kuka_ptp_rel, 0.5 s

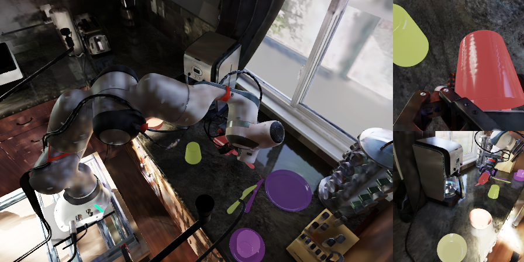R joints -40 31 15 -98 25 108 48, 580 -158 74, -2 59 -81, 100 5 0, 74. Camera 107 -614 915, 37 54 -76, 82 -57 0

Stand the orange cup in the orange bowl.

PTP_REL {A1 8.68, A2 -11.66, A3 1.74, A4 -12.60, A5 -8.42, A6 11.16, A7 11.10}
GRIP(33.0)
